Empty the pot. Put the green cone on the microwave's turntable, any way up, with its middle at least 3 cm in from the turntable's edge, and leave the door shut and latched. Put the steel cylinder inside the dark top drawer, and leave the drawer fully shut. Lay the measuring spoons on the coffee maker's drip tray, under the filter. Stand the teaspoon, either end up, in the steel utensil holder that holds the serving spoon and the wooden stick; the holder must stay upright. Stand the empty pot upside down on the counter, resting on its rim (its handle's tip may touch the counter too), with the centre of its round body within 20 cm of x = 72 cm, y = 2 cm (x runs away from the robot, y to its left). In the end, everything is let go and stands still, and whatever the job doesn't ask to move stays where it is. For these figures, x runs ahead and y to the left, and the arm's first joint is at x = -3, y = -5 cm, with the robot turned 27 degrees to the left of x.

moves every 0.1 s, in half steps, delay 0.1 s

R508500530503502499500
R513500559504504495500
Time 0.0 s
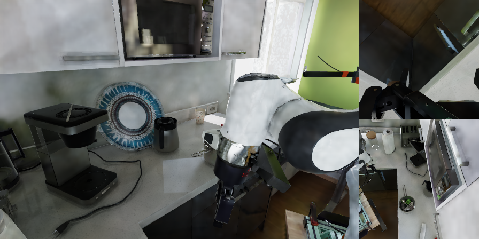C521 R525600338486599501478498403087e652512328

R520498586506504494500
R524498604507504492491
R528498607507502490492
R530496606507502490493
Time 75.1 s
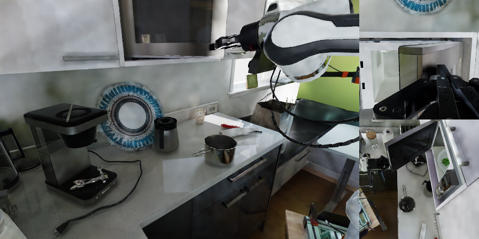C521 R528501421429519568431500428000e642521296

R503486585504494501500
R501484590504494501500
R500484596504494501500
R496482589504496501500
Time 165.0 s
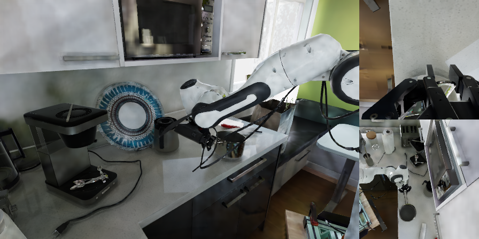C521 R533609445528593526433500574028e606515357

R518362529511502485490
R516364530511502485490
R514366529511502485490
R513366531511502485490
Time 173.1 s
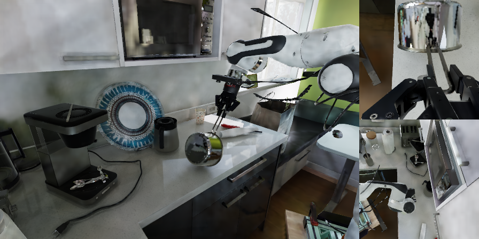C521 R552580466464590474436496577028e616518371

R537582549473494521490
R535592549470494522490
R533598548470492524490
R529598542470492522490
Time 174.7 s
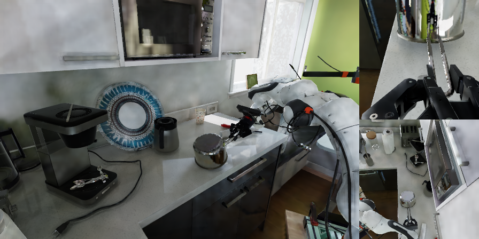C521 R574622485431545444436499577028e625556411

R500548508491494510490
R498546506492496506490
R499542504494496505490
R497530501494496505490
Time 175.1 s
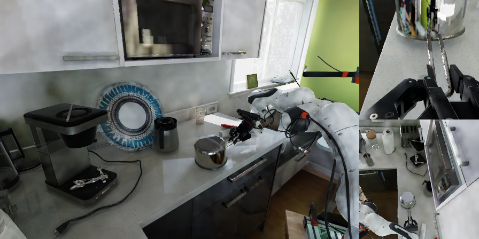C521 R574628487431543442436500577028e626563414

R497528501496496505490
R498526499496496505490
R500528500496498505490
R500532500494498505490
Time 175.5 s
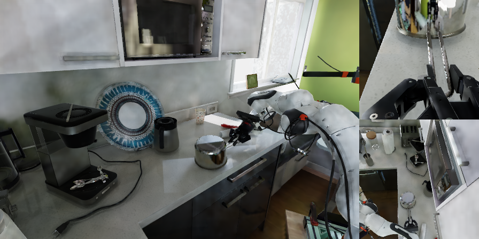C521 R574630487431543442435499576028e626565415

R500534500494498505490
R500530500496498505490
R500524500496498505490
R498520499496498505490
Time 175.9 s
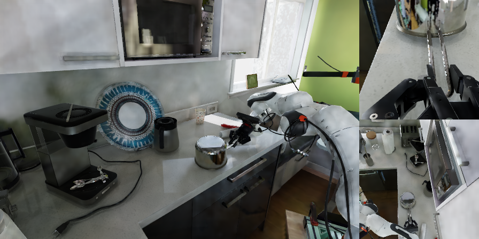C521 R574632487431542442436500576028e626567416

R498516499496498505490
R498514499
R498514499
R498514499
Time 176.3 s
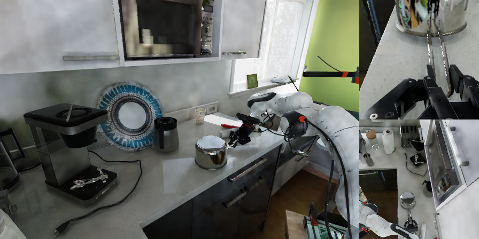C521 R574633487430541441435500576028e627568416

R499510497
R499504497
hold
R499494497
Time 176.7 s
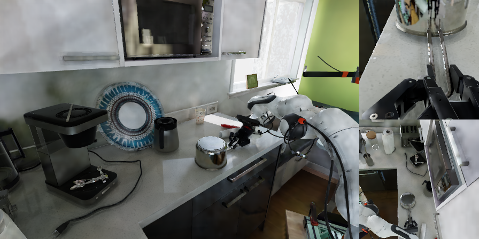C521 R574635487430540441435499576028e627571417

R499492497
R501494498
R501496496
R501498496
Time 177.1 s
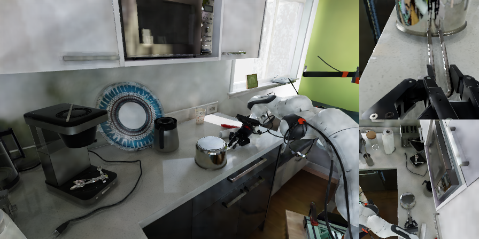C521 R574635487430540440435499576028e627571417

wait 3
R501498498499500497514
R501498498499500497514
R501498498499500497514
R499500502501502498508
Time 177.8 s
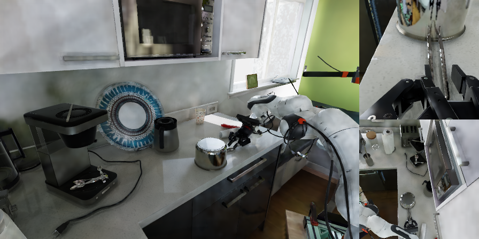C521 R574634487431539439434499575042e627571417

R501504504
R501504503
R501506503
R501506503
R501506503
R499506502
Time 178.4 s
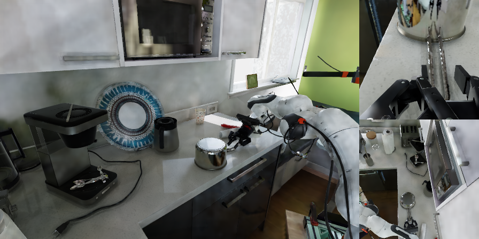C521 R574634487430539440434500576042e627571417

R499504502
R506480506
R513456512
R520434517501498498500
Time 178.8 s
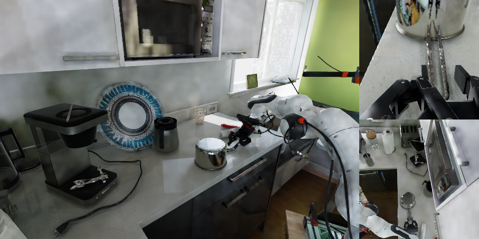C521 R575633488430540441435500576042e628570417

R528418517501498498500
R536402511506498494513
R542394505509496490513
R547386496511496485523
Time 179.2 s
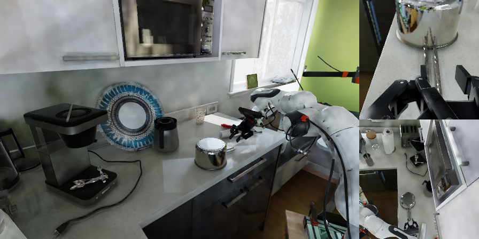C521 R578621491430543443436499577054e629565415

R550382488513496479514
R551382484513496477525
R550386480513496477516
R536424480509494484512
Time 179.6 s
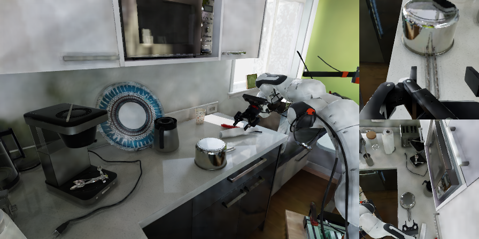C521 R585602491434555448436498577073e630555411

R523462480504494489506
R512496483498494493500
R507516485495494496500
R504520487495494496500
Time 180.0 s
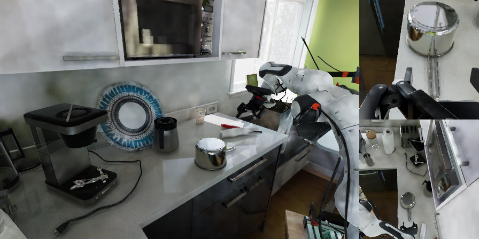C521 R587595490436558449436498577079e630550409

R505516489497494497500
R504510493
R503506497
R502504501
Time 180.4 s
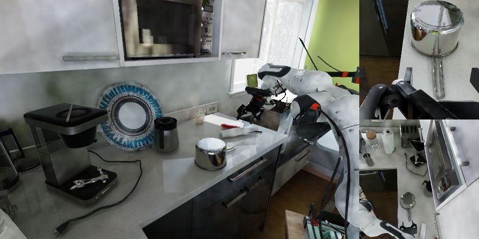C521 R587597488438558447435500576079e630550409

R503502503
R503502505
R503500505
R503500505
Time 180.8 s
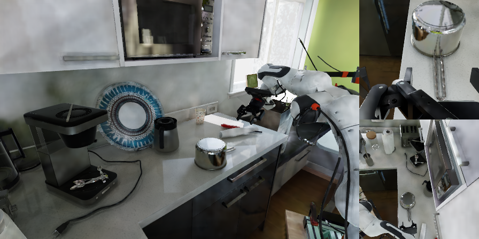C521 R587597488438558447435500576079e630550409

R503500503
hold
hold
hold
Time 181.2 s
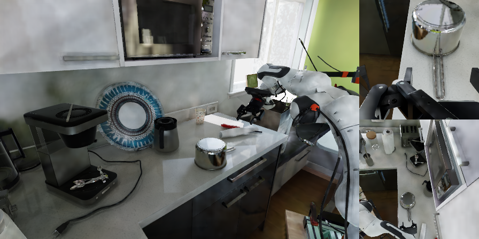C521 R587597489439559447434500575079e630551409

hold
hold
hold
hold
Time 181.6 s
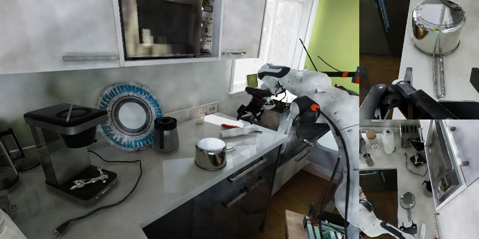C521 R588597489439559447434500575079e630551409

hold
hold
hold
hold
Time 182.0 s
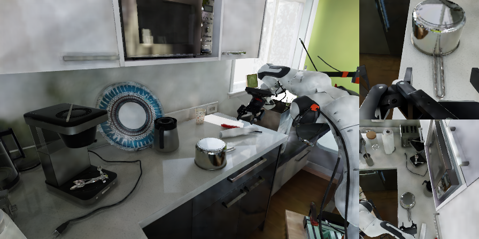C521 R588597489439559447434500575079e630551409

hold
hold
hold
hold
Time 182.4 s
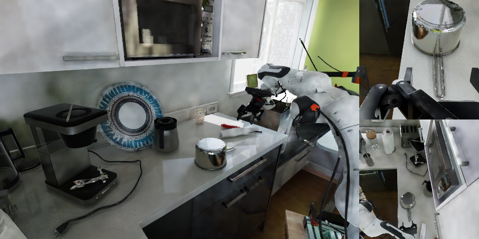C521 R588597489439559447434500575079e630551409

done
